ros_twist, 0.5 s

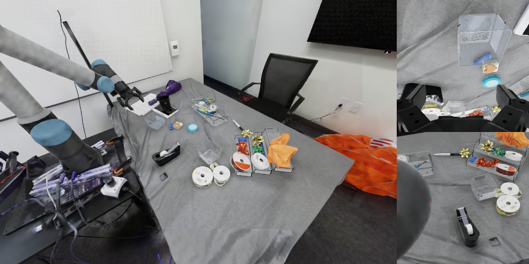R 374 136 191, 32 -54 -78, 91 41 9, 84. Camera 272 -718 627, 39 63 -67, 82 -57 -6

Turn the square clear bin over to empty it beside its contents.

twist: {linear: {x: 0.000, y: -0.001, z: -0.001}, angular: {x: 0.00, y: 0.00, z: 0.00}}
gripper: {position: 0.085}
